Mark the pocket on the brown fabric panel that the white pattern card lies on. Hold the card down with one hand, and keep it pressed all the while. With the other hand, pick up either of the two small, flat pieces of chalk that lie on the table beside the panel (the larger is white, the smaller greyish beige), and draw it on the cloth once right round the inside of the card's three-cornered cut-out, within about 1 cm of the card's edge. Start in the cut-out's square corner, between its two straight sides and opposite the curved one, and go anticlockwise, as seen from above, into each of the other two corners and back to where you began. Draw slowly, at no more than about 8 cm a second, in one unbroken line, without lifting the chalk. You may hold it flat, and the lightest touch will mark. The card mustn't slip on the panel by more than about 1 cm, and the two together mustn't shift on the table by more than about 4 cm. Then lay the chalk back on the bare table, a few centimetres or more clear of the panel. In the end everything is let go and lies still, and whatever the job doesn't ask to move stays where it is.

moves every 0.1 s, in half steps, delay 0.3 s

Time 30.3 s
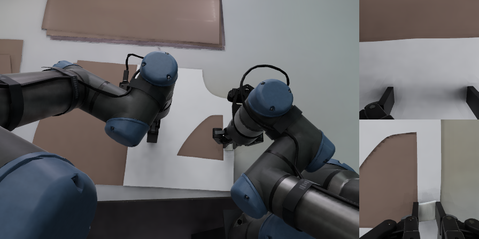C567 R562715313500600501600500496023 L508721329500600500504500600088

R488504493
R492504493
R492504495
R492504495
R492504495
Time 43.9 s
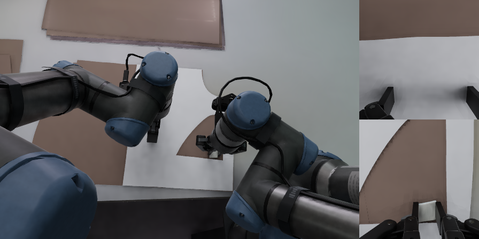C567 R553718308501600502600500492023 L508721329500600500504500600088

R506502498 L498502498
R508500499500496500490 L498502498
R506500498 L498502498
R506502498 L498502498
R502502498 L498502498
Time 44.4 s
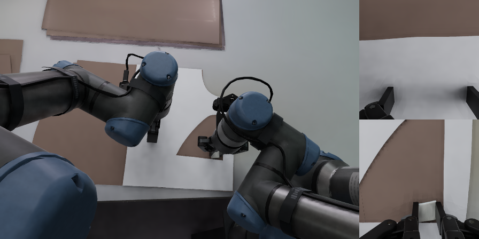C567 R554718308500600502600500495023 L508721329500600500504500600088

L498502498
L498502498
L498502498
L498502498
L498502498
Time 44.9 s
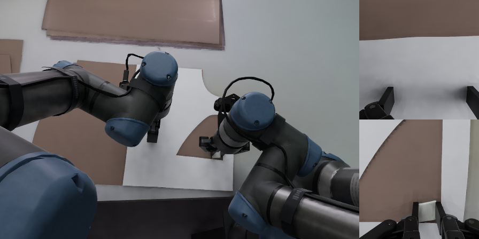C567 R554718308500600502600500495023 L508721329500600500504500600088

L498502498
L498502498
L498502498
R502496498 L498502498
R502490498 L498502498
R502482498 L498502498
R498478502 L498502498
R510474503 L498502498
R522476503 L498502498
R534476504500498500490 L498502498
R532476506 L498502498
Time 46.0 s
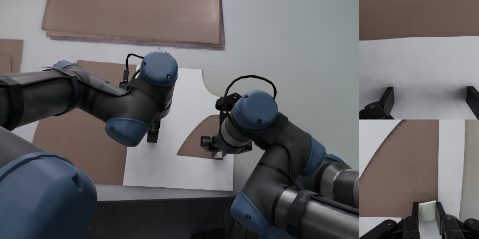C567 R555715308500600502600500495023 L508721329500600500504500600088

R532484506 L498502498
R530494504 L498502498
R532502502 L498502498
R532502502 L498502498
R532502504 L498502498
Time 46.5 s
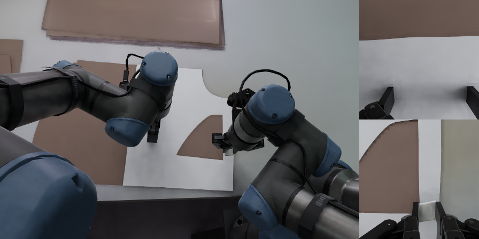C567 R563711309501600501600499496023 L508721329500600500504500600088

R532502504498500500490 L498502498
R524502504 L498502498
R524504504 L498502498
R524504504 L498502498
R530508504 L498502498
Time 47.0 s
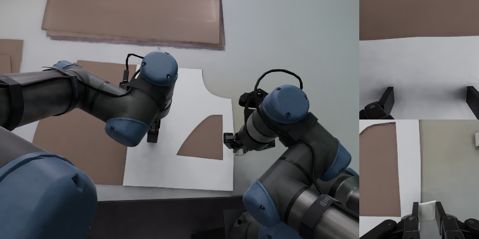C567 R570712309501600500600499496023 L508721329500600500504500600088

R530508502 L498502498
R528508504 L498502498
R526506504 L498502498
R524506504498500502490 L498502498
R522508501 L498502498
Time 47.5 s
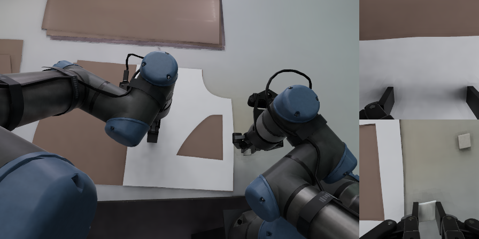C567 R576713310501600501600499496023 L508721329500600500504500600088

R518508503 L498502498
R514506503 L498502498
R514506503 L498502498
R514506501 L498502498
R512506503 L498502498
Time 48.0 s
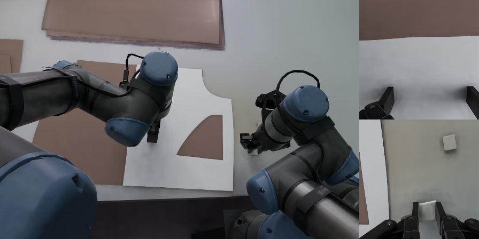C567 R581715310500600499600500496023 L508721329500600500504500600088

R510504503 L498502498
R508504503 L498502498
R508504503 L498502498
R508504503 L498502498
R508502503 L498502498
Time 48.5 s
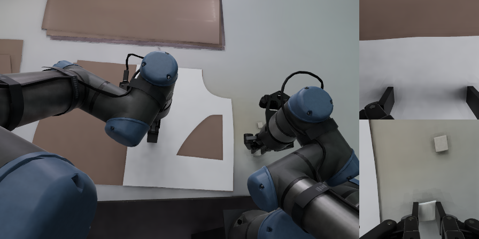C567 R584716310500600499600500496023 L508721329500600500504500600088

R506502500 L498502498
R506502500 L498502498
R506502502 L498502498
R506502502 L498502498
R504502502 L498502498
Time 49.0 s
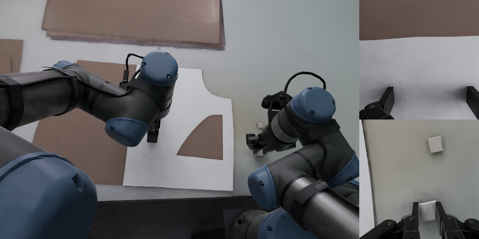C567 R585717310500600499600500496023 L508721329500600500504500600088

R504502502 L498502498
R504502502 L498502498
R504502502 L498502498
R504502502 L498502498
R504502502 L498502498
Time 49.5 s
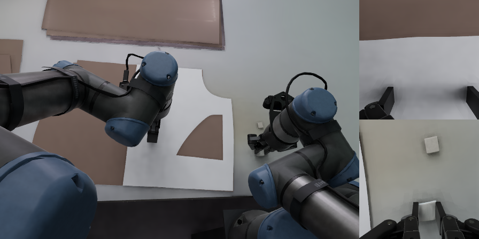C567 R586718310500600499600500496023 L508721329500600500504500600088

R506502500 L498502498
R504502500 L498502498
L498502498
L498502498
L498502498
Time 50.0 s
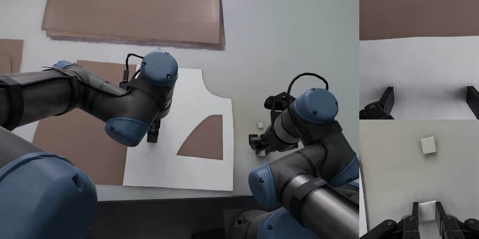C567 R587718310500600499600500496023 L508721329500600500504500600088

L498502498
L498502498
L498502498
L498502498
L498502498
R500500500500500500517 L498502498
R500500500500500500517 L498502498
R500500500500500500517 L498502498
R500500500500500500512 L498502498
L498502498
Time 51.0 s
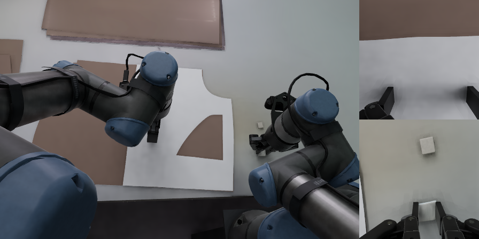C567 R587718311500600500600500496028 L508721329500600500504500600088

L498502498
L498502498
L498502498
L498502498
L498502498
L498502498
R500488500 L498490498
R500476500 L498478498
R500440502 L498440498
R500414502 L498414500
R500386502 L500386502
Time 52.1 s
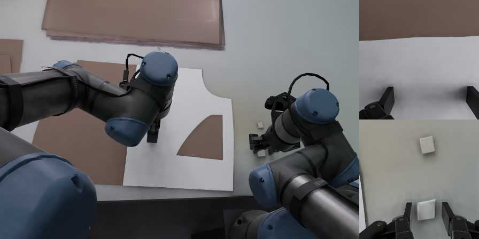C567 R588716310500600499600500496040 L508720329500600500504500600087

R500380500 L500382502
R500394502 L500394502
R498416502 L498416500
R498456500 L498456500
R498480500 L500480500
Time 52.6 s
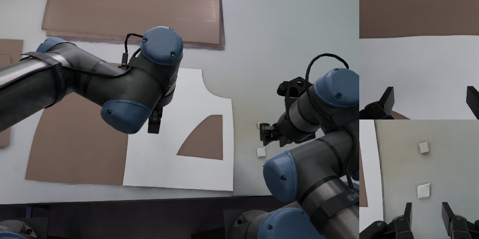C567 R588694311500600500600500496040 L508697329500600500504500600087

hold
hold
hold
hold
hold
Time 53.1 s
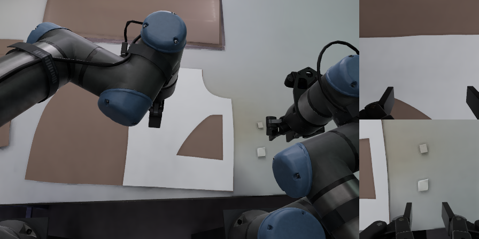C567 R587688311500600500600500496040 L508692329500600500504500600087

hold
hold
hold
hold
hold
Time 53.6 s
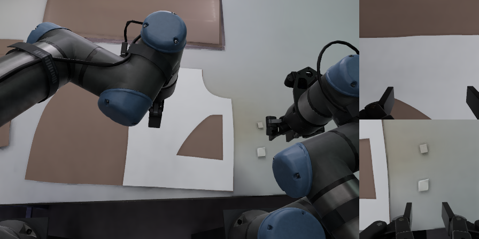C567 R587688311500600500600500496040 L508692329500600500504500600087

hold
hold
hold
hold
hold
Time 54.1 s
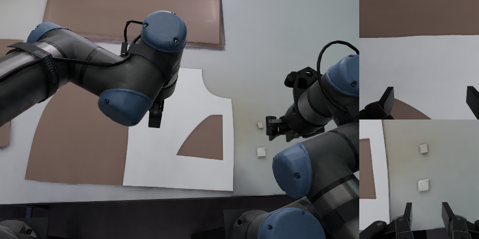C567 R587688311500600500600500496040 L508692329500600500504500600087

done
